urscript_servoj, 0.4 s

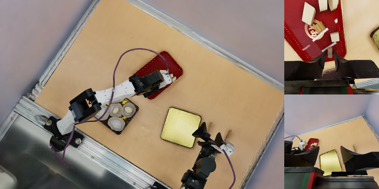R joints 2 58 35 12 -1 20, 361 -277 235, 98 6 -20, -2 -94 -34, 81. L joints -32 125 93 -35 0 1, 404 59 26, 32 -21 -92, -53 -85 0, 33. Camera 183 -42 1485, 12 8 -99, 52 -85 0
servoj([0.0304, 1.0145, 0.6121, 0.2062, -0.0239, 0.3455]) # right
rq_move(0) # right
servoj([-0.5503, 2.1826, 1.6179, -0.6128, -0.0047, 0.0148]) # left
rq_move(151) # left

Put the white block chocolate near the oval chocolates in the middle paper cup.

servoj([-0.5492, 2.1913, 1.6261, -0.6241, 0.0070, 0.0384]) # left
